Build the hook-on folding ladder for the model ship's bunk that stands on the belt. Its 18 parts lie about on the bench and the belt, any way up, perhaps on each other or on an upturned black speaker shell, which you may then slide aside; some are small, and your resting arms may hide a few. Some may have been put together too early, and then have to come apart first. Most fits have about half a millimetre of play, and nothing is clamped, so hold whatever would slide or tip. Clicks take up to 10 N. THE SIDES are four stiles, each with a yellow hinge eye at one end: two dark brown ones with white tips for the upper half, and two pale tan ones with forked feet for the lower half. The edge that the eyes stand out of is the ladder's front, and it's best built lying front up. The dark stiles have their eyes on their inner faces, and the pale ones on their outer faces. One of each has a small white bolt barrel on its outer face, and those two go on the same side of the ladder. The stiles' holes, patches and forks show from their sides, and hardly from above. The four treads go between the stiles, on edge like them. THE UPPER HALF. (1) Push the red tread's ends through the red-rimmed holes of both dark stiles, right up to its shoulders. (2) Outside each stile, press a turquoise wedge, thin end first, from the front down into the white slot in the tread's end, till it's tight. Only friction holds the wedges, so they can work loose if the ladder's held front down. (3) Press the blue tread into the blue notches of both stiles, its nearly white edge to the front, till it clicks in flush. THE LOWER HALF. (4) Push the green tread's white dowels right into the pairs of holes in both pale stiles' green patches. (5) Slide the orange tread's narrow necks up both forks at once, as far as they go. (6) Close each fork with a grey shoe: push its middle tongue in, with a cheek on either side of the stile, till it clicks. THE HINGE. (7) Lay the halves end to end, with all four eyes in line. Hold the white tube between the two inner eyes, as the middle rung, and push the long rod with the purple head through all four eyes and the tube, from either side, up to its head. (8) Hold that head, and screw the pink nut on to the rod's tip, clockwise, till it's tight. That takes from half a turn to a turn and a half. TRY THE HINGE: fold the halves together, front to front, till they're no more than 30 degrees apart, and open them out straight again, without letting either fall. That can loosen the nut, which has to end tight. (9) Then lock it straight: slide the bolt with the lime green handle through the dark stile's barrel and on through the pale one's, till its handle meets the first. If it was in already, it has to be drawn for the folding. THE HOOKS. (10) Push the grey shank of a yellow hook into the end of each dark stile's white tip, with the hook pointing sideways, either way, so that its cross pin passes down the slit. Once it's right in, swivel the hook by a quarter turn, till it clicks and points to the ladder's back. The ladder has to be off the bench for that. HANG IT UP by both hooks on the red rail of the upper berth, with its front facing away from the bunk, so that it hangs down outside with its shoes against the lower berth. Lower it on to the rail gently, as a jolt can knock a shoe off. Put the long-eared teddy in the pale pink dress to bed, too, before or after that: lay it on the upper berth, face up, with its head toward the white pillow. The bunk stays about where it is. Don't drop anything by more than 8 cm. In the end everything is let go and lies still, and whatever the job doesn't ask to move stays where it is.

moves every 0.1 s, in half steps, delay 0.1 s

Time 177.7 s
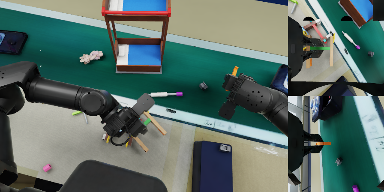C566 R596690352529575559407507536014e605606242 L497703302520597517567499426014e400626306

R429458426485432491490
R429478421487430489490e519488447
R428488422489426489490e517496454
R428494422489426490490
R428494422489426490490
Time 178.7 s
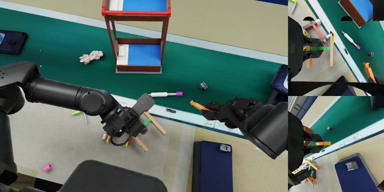C566 R557686312468588535451516414014e611599224 L497703302520597517567499426014e400626306

R432500423492424500490
R434500422491426505490
R432500425490426509490
R437512428487428512490e494516533
R437524426485430514490e489520553
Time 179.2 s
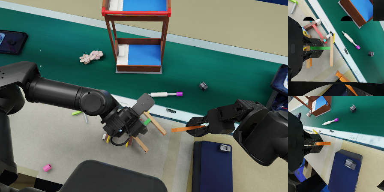C566 R538686291451587497519507402014e610600227 L497703302520597517567499426014e400626306

R433548427481436522490
R435568426476438525490
R445572442477450521490
R450566459480462518490
R456542491489478511490
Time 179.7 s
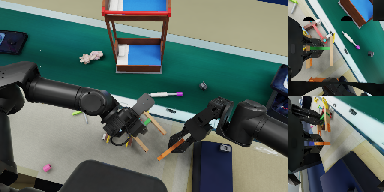C566 R523699275447573457564501423014e603608245 L497703302520597517567499426014e400626306

R460520515493490506490
R465502530
R467500532
R476498525
R484498517
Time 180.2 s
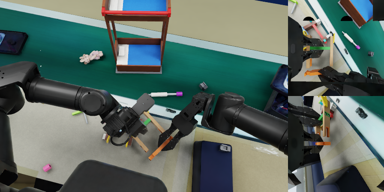C566 R515702280447570452568501426014e595613256 L497703302520597517567499426014e400626306

R492498508
R497498503
hold
hold
hold
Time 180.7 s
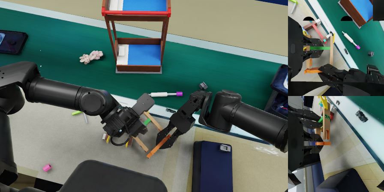C566 R514702281447570452568501426014e594613258 L497703302520597517567499426014e400626306

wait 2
R499500504
R498500509499502502490
R496500507
R493500506
R491498506
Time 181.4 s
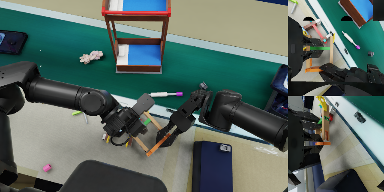C566 R514702283446569453566501425014e593614258 L497703302520597517567499426014e400626306

R490498509
R491500506
R491500506
R492500508
R490500509 Le501488504
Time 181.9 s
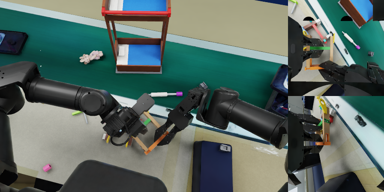C566 R512702285446569452567501425014e591614260 L497703302520597517567499426014e400626306

R487500512 Le501486504
R484500517
R482500519
R484500517
R487500514
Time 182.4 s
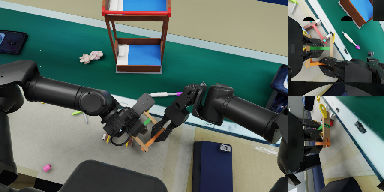C566 R508702289446569452567501425014e588615263 L497703302520597517567499426014e400625306

R489500511
R490498509 L503500495
R493496506 L504500493499502498490
R497496505 L502500493
R495496503 L500500494
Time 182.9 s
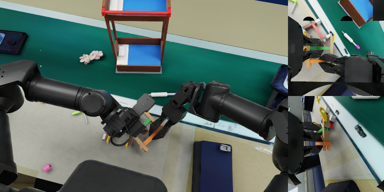C566 R507702290446569452567500426014e586615265 L497703302520596517567499426014e400625306

R496500501 L499500498
R498502499 L498500501500500500490
hold
hold
hold
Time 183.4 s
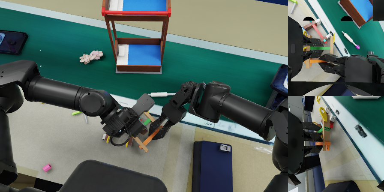C566 R506702290446569452567501425014e586616265 L497703302520596517567499426014e400625306

hold
R500500500502500499525
R500500500500500500525
R502500501500498500521
R501498502500500500509
R506486507
R517472516
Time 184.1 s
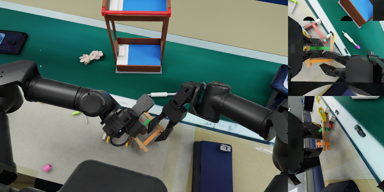C566 R507701290446569452567500426037e588614263 L497703302520597517567499426014e400625306

R547454523501508498500
R574448522503516495500
R605454499504534491505
R624466475503548487505
R637470462502554483507
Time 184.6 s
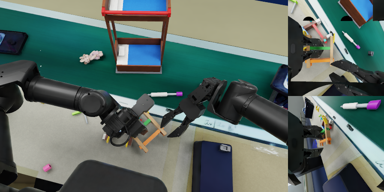C566 R527691292441573466549499413041e599608247 L497703302520597517567499426014e400625306

R633468463504552484505
R631466463507552486507 Le503490503
R631468463504554484505 Le503490503
R630468461504554484500
R629468464505554486500
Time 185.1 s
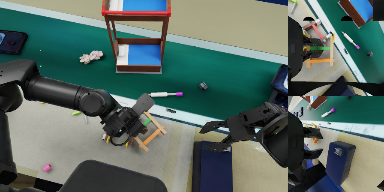C566 R561684282445583496502497400049e612606209 L497703302520596517567499426014e400624306

R604484472506544490500
R581502478506534492500
R541506485501518496500e492500463
R513502493498506499500e499488490
R499502496
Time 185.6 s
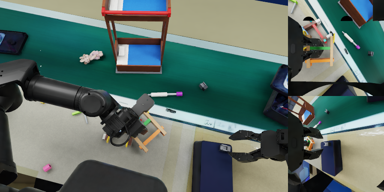C566 R578682279451586513478502403050e610612188 L497703302520597517567499426014e400624306

R499502496
hold
hold
hold
hold
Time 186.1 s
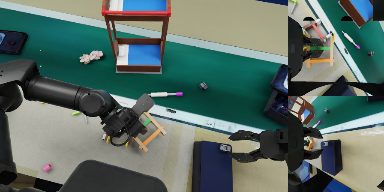C566 R578683278451586512478501402050e610611189 L497703302520596517567499426014e400623306

hold
R500506500
R498512501
R496528499
R494542500
R494548500
R496548499
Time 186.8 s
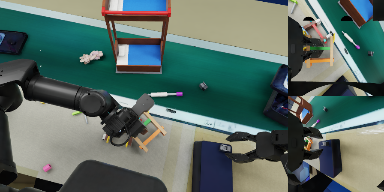C566 R577690278450586512477500403050e611611190 L497703302520596517567499426014e400623306

R498536499
R499524498
R500510500502498499460
R500504500502498499460
R502502501500500500460
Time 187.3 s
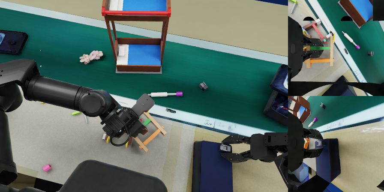C566 R576695278450586512478500402022e611611191 L497703302520596517567499426014e400623306

R502502501500500500478
R502502499500500500479
R500502500500500500479
R500480500500500500479
R500460500
R497452536502504499490
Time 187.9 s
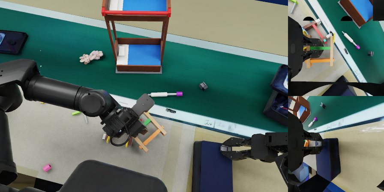C566 R576692278450586511478499402022e611610194 L497703302520596517567499426014e400623306

R493456566502508499490
R481482600502514499490
R473508623502520499490
R433530598499528498490
R402542567498538499490
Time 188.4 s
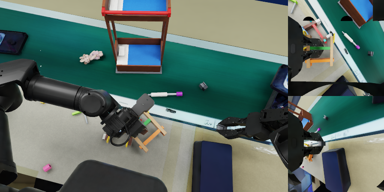C566 R570690303454586522459502409022e613607210 L497703302520596517567499426014e400623306

R373534521497540503490e494508562
R365522499499542504490e492518548
R369522458500534508490
R382526430500526506490
R407538409499520504490
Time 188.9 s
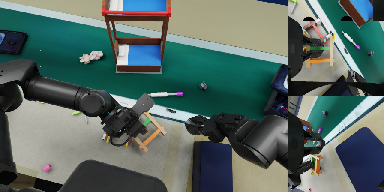C566 R540698300463585538429500429022e612608222 L497703302520596517567499426014e400623306

R422546401500514506490
R438538432497508505490
R447522471497504503490
R462504506
R475500509
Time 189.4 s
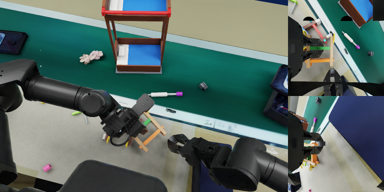C566 R526705288464584541424499435022e611613222 L497703302520596517567499426014e400623306

R490498509
R495496505
R497496503
R497498503
R496498501
R498496501
R498498501
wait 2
R499498502500498500490
R498500507499496498490
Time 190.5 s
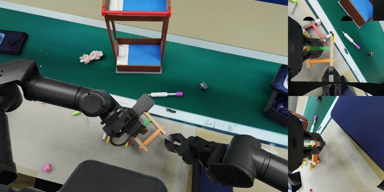C566 R525705290463584541424499435022e611613225 L497703302520596517567499426014e400623306

R496500509
R496498507
R498500507
R496500507
R496500507
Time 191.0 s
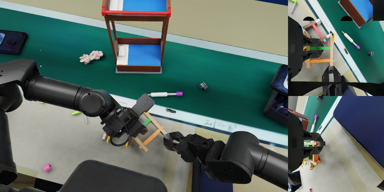C566 R523705291463584540425499433022e610613228 L497703302520596517567499426014e400623306

R496500507
R494500510
R492498510
R490498515
R484498519
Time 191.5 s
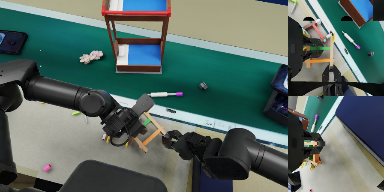C566 R522705293464584540425499434022e609613231 L497704302520597517567499426014e400623306

R486498518
R489498513
R492496510 L503500495498502501490
R494494510 L504500491
R497492511502500499490 L506500490498502499490
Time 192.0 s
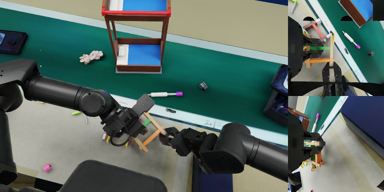C566 R519705296464584539425499433022e608614235 L497704302520597516567499426014e400623306

R495490514504500501490 L507500486
R495490512 L507500486
R495490512 L505500486
R496494507 L502498493
R499498504502500499490 L499498498500502500490
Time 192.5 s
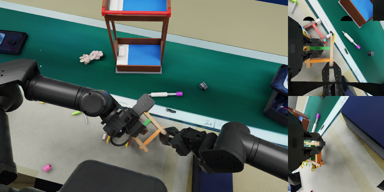C566 R519704296464584540425499433022e607613235 L497704302520597516567499426013e400623306

R501500502 L501498502
R500500500 L499500502
hold
hold
hold
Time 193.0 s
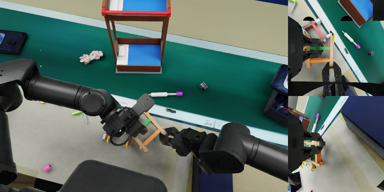C566 R519704296464584540425499433022e608613235 L497703302520597516566499425014e400623306

hold
R501500502500500500514
R501500502500500500513
R501500502500500500511
R500502500500500500505
R507486494
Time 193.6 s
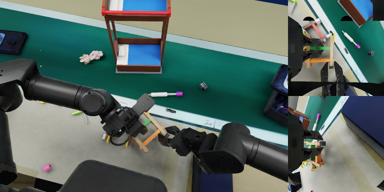C566 R519704296464584540425500433033e608613234 L497703302520597516566498425014e400623306

R513472486
R530456494
R545450505498502501500
R566468553499506498505
R577492589499508498505
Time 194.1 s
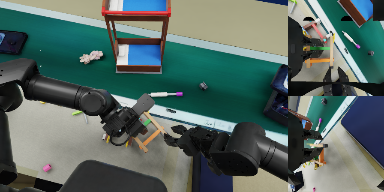C566 R526696296464584539425498434035e610610230 L497703302520597516566498425014e400623306

R585504610501510498508
R585508610499508496506
R585510610499508496508
R585508610499510498505e481510544
R583508608499510498506e478512549
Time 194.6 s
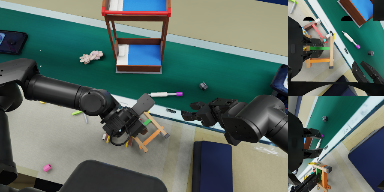C566 R549697326468585542420500439046e606608238 L497703302520597516566499425014e400623306

R582512606498508499500
R580512607498508499500
R585512608499510496500
R569520589499508496500
R553530569499506498500
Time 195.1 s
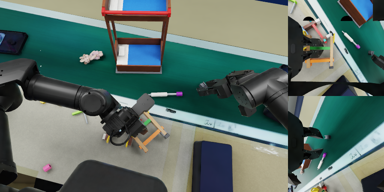C566 R569700353472586543417500445049e599610251 L497703302520597516566499425014e400623306

R527526532
R510514506
hold
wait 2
R498508499
R498514501
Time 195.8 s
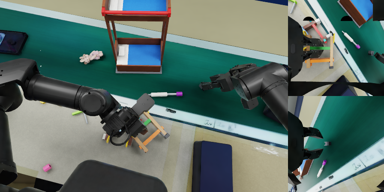C566 R572703357472586543416500446049e594612257 L497703302520597516566499425014e400623306

R498530501
R499542502
R498550501
R499550502
R500538500
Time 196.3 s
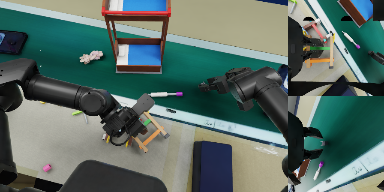C566 R571713358472586543416500446049e593616258 L497703302520597516566499425014e400623306

R499524498
R502510499500498500460
R500504500500498500460
R502502499499500498460
R500502500499500498479
